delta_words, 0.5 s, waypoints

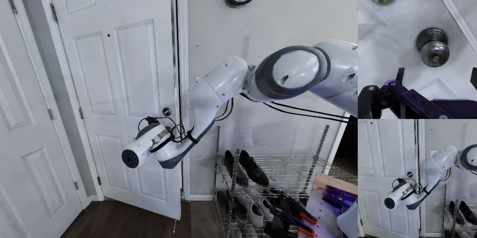R -122 285 652, 13 19 97, 73 65 -23, 88. Camera 473, -1 27 96, 100 4 0

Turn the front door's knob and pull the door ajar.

R right 9 up 7 near 15 tipnear 1 ccw 1
